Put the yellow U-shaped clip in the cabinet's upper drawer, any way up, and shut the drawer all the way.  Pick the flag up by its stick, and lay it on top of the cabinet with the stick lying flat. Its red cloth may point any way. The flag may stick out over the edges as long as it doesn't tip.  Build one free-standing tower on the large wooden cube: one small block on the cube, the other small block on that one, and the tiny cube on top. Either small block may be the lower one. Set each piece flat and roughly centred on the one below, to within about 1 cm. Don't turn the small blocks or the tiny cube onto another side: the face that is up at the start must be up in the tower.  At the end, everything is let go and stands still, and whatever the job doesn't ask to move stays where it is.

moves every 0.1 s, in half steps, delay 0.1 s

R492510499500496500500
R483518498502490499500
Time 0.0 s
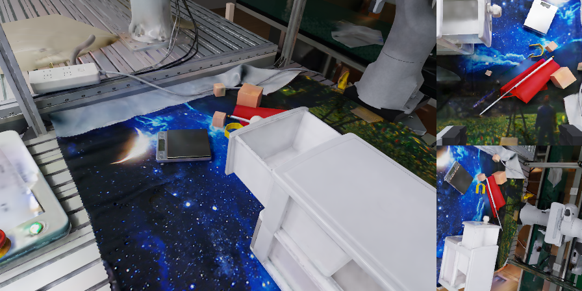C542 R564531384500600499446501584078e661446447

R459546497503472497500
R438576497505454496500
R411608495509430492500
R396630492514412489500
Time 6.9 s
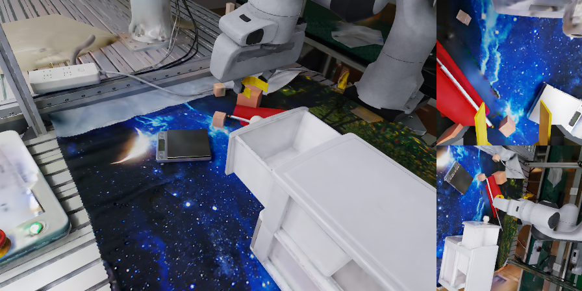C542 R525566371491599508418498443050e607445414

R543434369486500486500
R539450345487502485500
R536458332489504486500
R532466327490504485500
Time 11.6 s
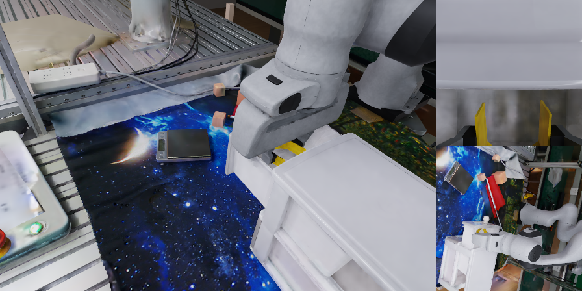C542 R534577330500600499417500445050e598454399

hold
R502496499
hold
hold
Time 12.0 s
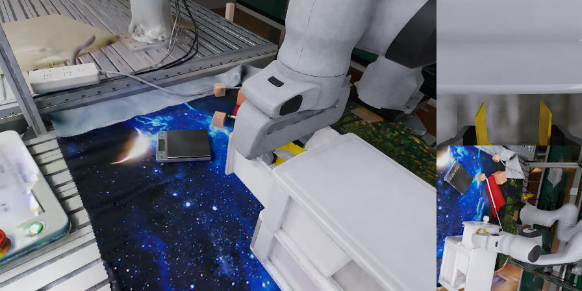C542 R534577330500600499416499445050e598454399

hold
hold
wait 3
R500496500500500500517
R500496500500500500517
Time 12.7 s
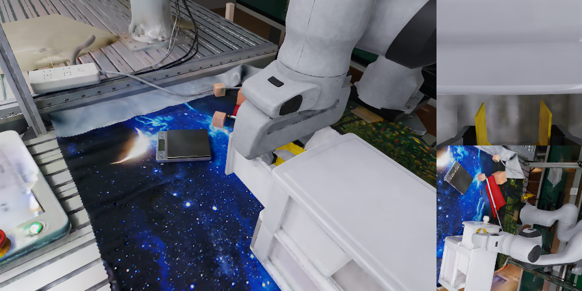C542 R534577330500600499416499446052e598454399

R500496500500500500513
hold
hold
hold
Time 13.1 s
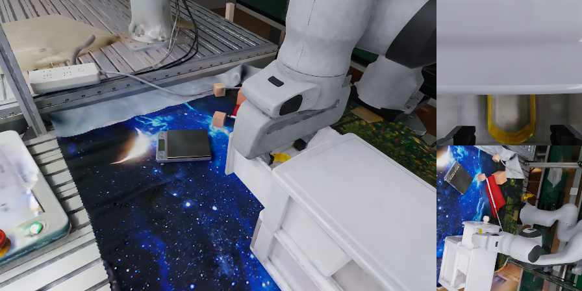C542 R534577330500600499416499446064e598454399

hold
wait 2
R503488500
R503474500
R502442506502500499494
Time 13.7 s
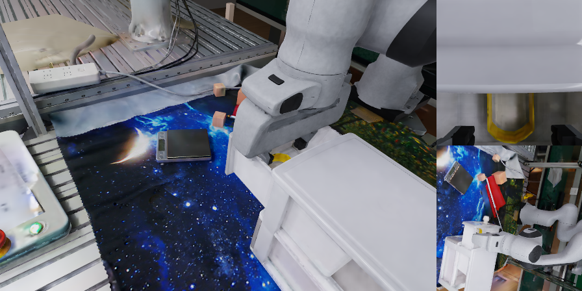C542 R534576330499600499416499446064e599453400

R502412509500500497494
R492406528500500497489
R481410544499500498489
R458440581499498496489
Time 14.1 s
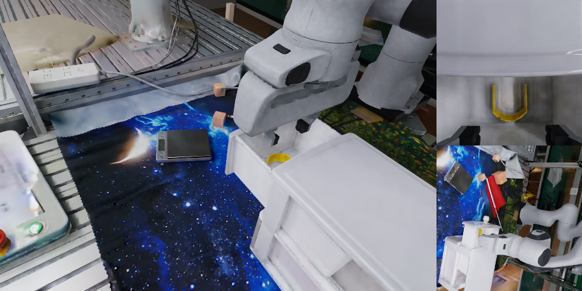C542 R532564332498600500416498446035e603450404

R439470612498498494489
R430500629498496494489
R431516634496498493489
R453540603495496494491
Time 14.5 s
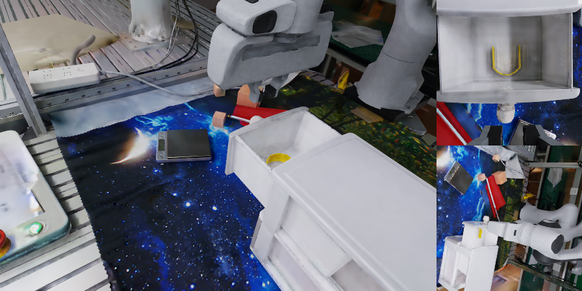C542 R521559349497600502415499447027e604448409

R469556572493496495489
R492578528493496495495
R505600496493496495495
R519592464493496495495
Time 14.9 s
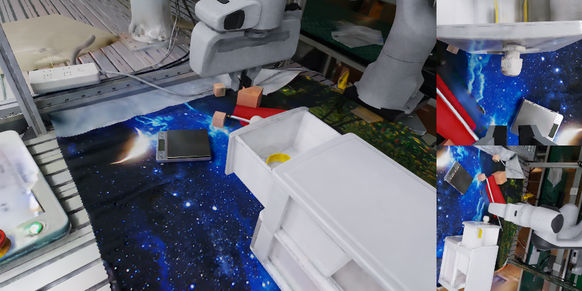C542 R517566359498600502415499447000e601449410

R530578439493496495500
R541550420495498497500
R548528410495500497500
R549516408
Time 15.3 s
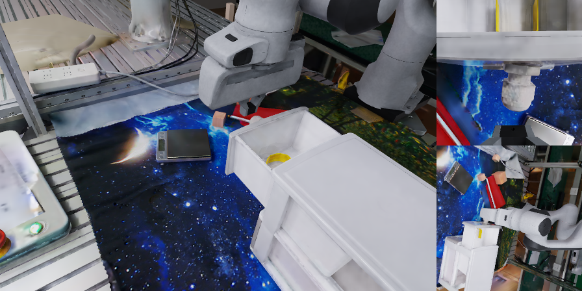C542 R523574351499600501416500445000e599451406

R546512408
R543512413
R540514416
R531516428
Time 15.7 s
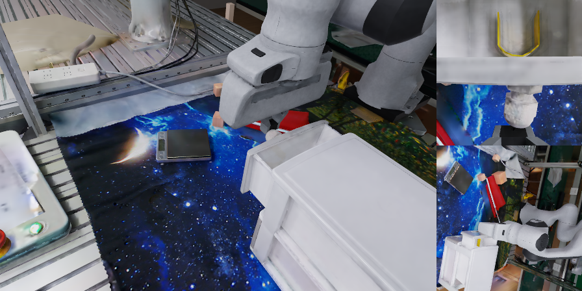C542 R531573340499600500416499445000e600451403

R525518439
R515518452
R510518461
R502518470
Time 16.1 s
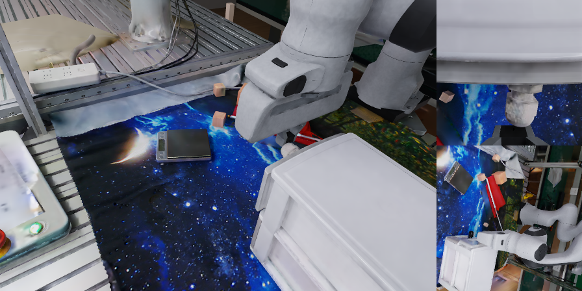C542 R535573334499600500416499445000e601451401

R499518477
R496518483
R495518484
R495518484
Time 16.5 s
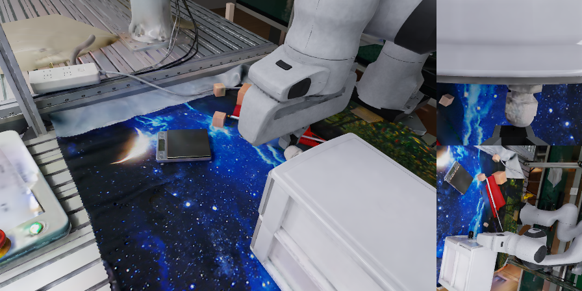C542 R536573332499600499416499445000e601452401

R495518484
R496518485
R497514490
R496508495
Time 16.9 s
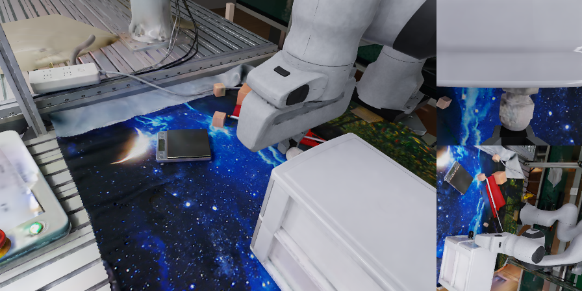C542 R535575330500600499416499445000e600453400

hold
R500498503
R501494504
R502494506
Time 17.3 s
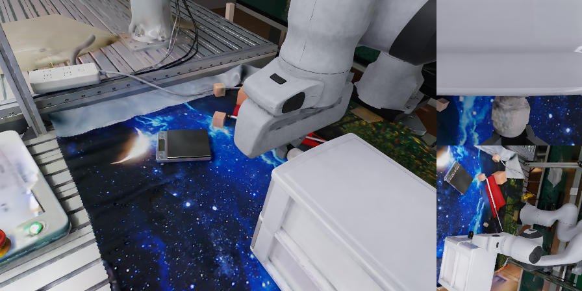C542 R535576330500600500416500445000e599454399

R502494506
R502494506
R502494506
R504494505
R503494503
R503496503
R496496514
R489496524
R488498551501516502500
R488502574503532503500
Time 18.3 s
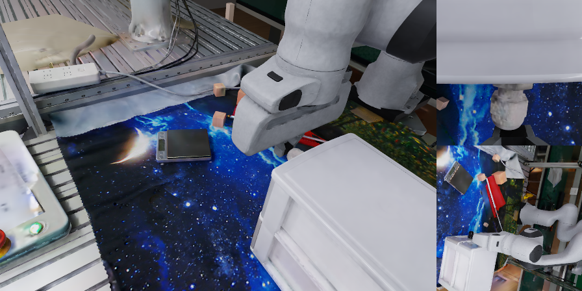C542 R533576332500600500415500447000e599453400

R516508593505560503500
R544514601507580505500
R570516592509594505528
R584514581511600507528
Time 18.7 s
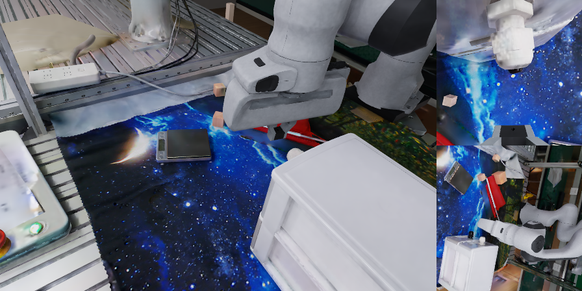C542 R535578345502600504402502481010e601451403

R587512571511602507519
R583510564509604505500
R577510563508604504500
R575512563507604502500
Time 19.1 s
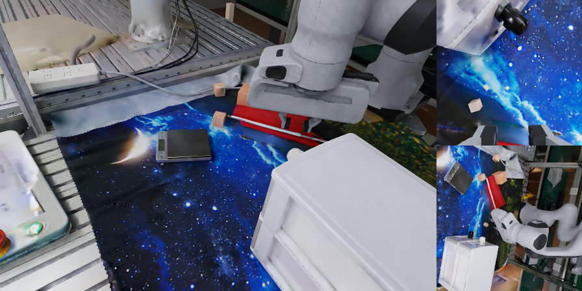C542 R547581355505599511406501535027e607448406

R573512561504606499500
R575512557503608497500
R577512556502608496500
R577510556501608494500
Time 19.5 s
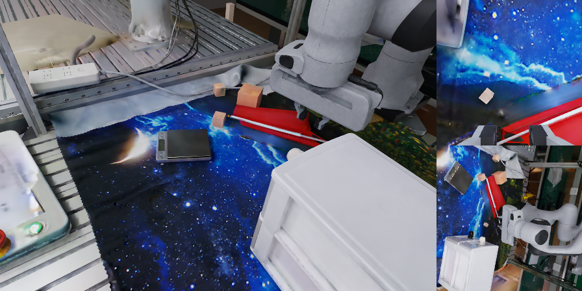C542 R558584365513598512439499579027e611445409

R579512559501608494500
R582514562499610496500
R587526563498610494500
R592536565496610495500
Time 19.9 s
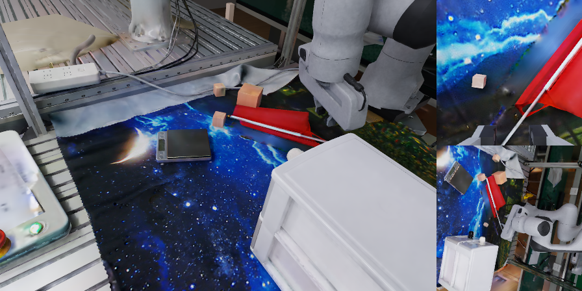C542 R570587373523597503490499600027e614444412

R581554555497588497500
R571568543500566500500
R547564523503538503500
R527564511504518505500
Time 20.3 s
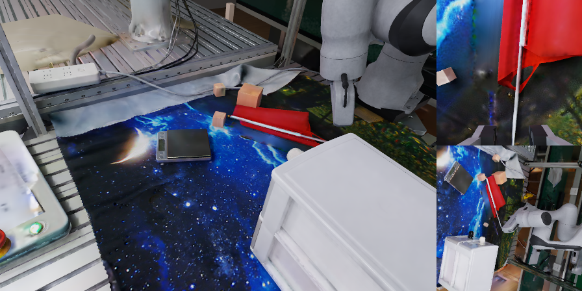C542 R582594380526596491531501595027e615444412

R508550506504506505500
R498538504
R490526500
R486518499
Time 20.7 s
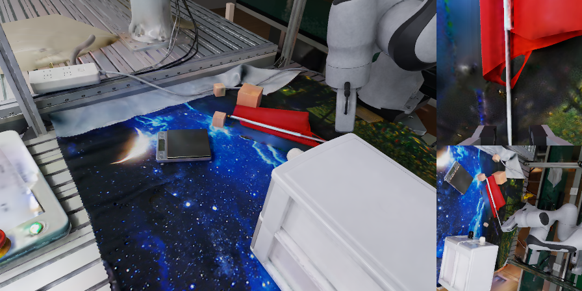C542 R585598381526596491534499594027e612445407

R486516499
R487516500
R490516500
R494514499
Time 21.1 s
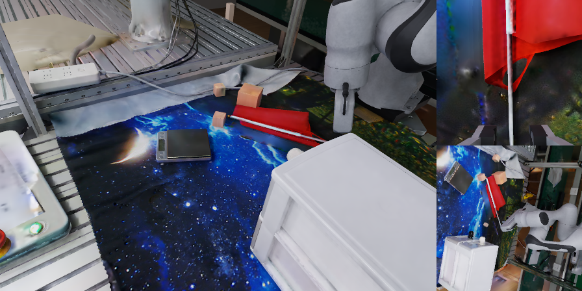C542 R583599381524597491534501594027e611446406

R497510500
R499504498
hold
R498496501
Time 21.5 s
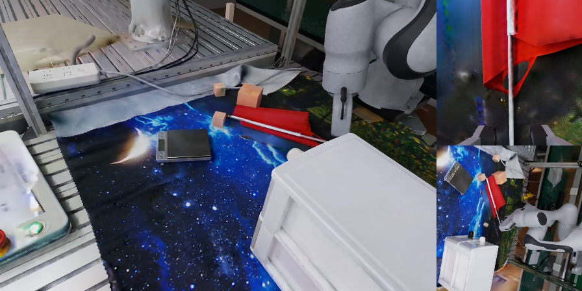C542 R583601381524597492533499594027e609447404

R498494501
R500494503
R500494503
R501494502
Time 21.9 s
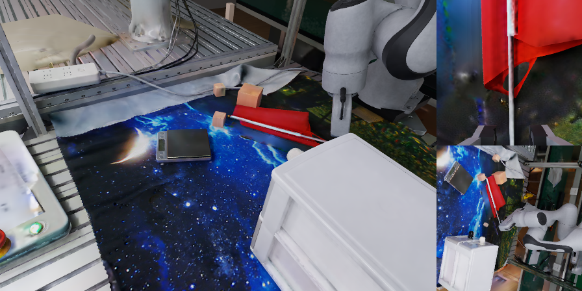C542 R583601381524597492534499594027e609447404

R502494499
R502494499
R502494499
R502494499
R503494500
R504506499
R507518496
R513538494
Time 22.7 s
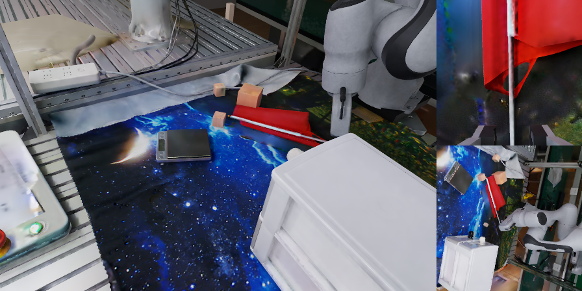C542 R583601381524597491534501594027e609448403

R516558492
R516570492
R511576494505498496500
R505570496506498495500
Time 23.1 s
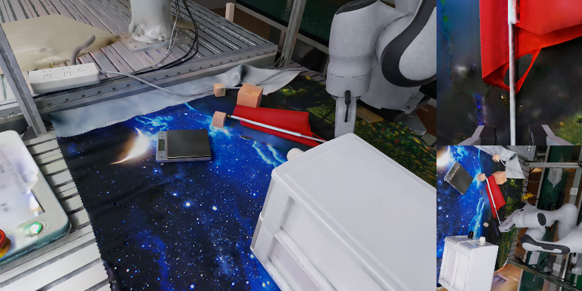C542 R586605380522597490533502594027e607450400

R500562497505500496500
R497548497
R499536496
R499526496
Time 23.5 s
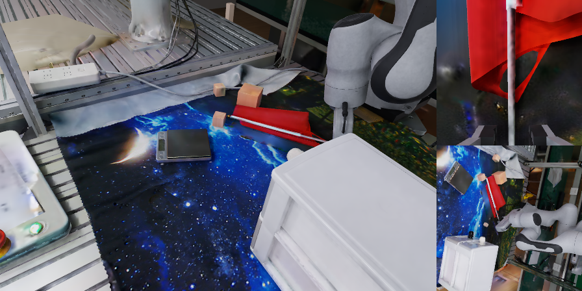C542 R586610380523597491533501594027e602454395

R500522497
R500520497
R500520497
R500518500
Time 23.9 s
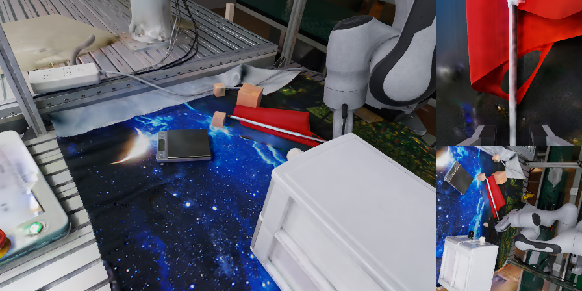C542 R586611379523597491533501594027e600455395

R498516501
R498512501
R500506500
hold
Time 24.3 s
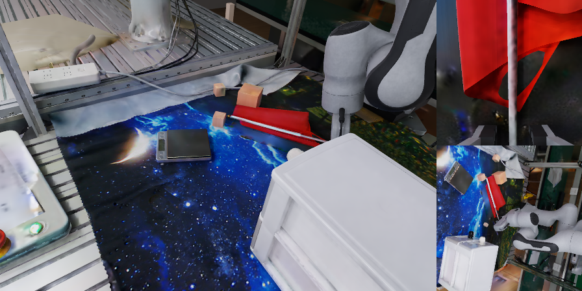C542 R586613380524597492533500594027e598457394

R500494497
R500492500
R500492500
R500492500
R500492500
R500492500
R500492500
R500492500
R500494500500500500494
R501494502500500500494
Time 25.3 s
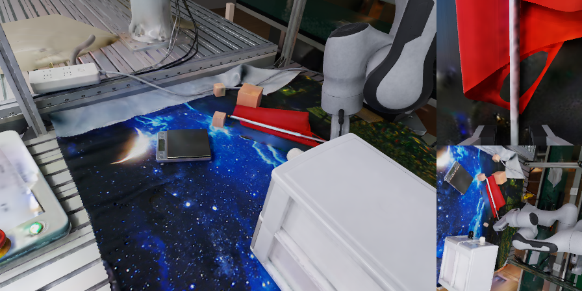C542 R586613379524597492533500594024e597457393

R504496502500500500489
R504496502502500499492
R505498503502500499491
R505498503500500497495
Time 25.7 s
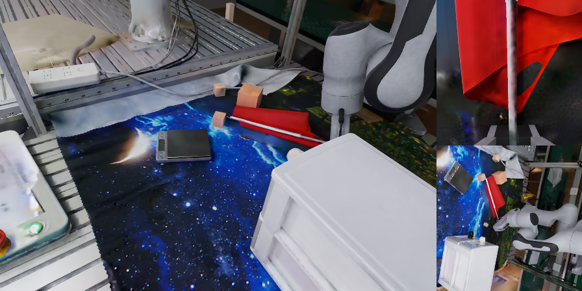C542 R586613379523597492533500594007e598457394

R503500503500500497495
R501500502500500497495
R500486500499500498504
R502470499
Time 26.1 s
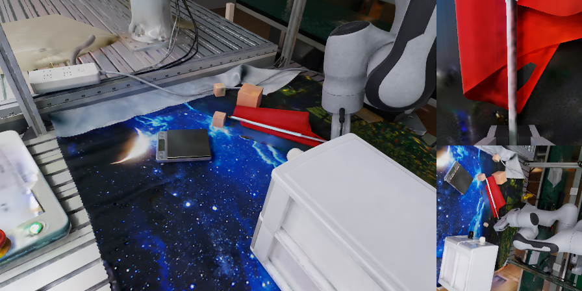C542 R586613380524597492533499594007e599456395

R501430494500498500500
R501394492500496500500
R501358479498494501500
R503336469494492502500
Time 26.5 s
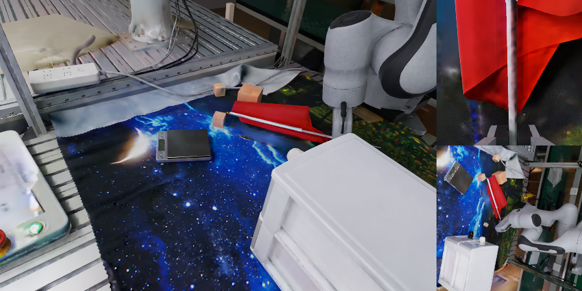C542 R585603378526596495530496595007e609449403

R499324442493488504500
R494324420493486504500
R487342389494484505500
R481364363495482504500
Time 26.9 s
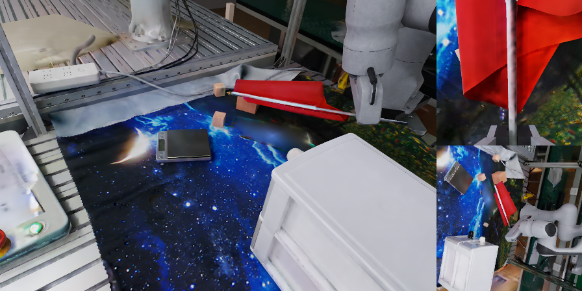C542 R586577368526596495524498597007e626440421

R488382342497480503500
R494396332500478500500
R510402329500478500500
R520404329502478499500
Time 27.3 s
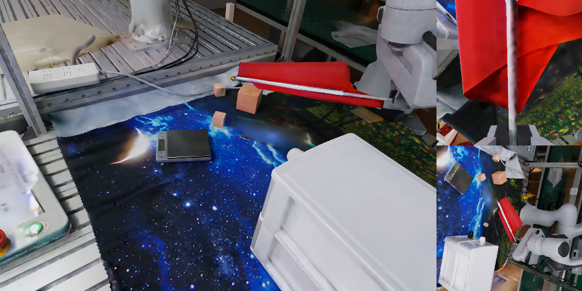C542 R587558347525597496514501599007e634439427

R523422319502480499500
R519440309503480497500
R507474293502484496500
R495502282503486495500
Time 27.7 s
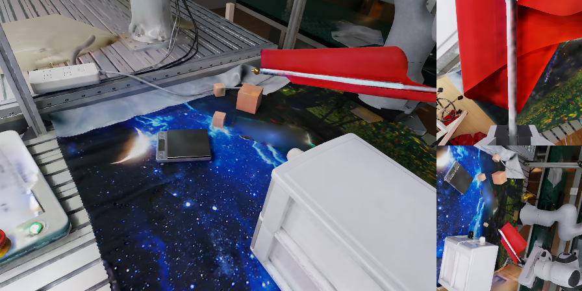C542 R593542324522597498505501600007e631440420

R484542296504490492500
R478568314504494492500
R477580364504496492500
R480580403502498493500
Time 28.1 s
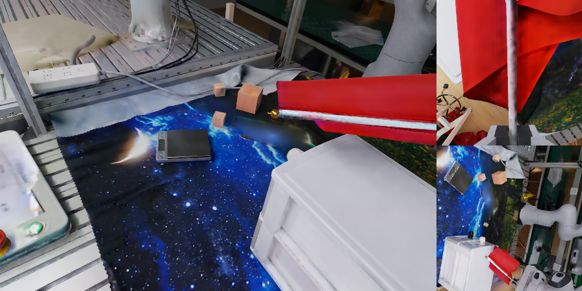C542 R593546302523597500501500600007e623444405

R485556437
R489534455
R491516464
R492510468
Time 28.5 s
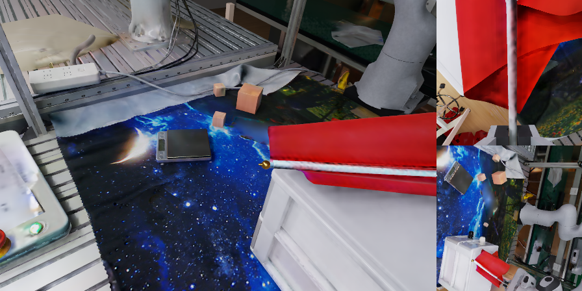C542 R592551298525597502501498600007e618448397

R493512469
R494514471
R494516474
R494516479
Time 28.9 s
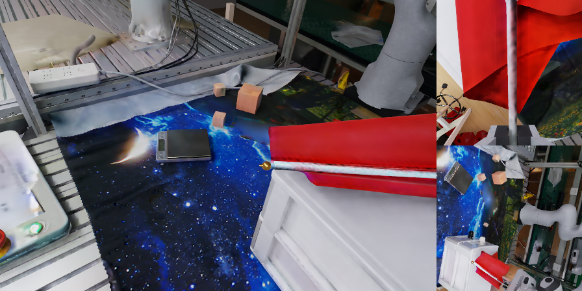C542 R592551295525597501501499600007e617448396

R493514485
R494506492
R496500498
R498494504
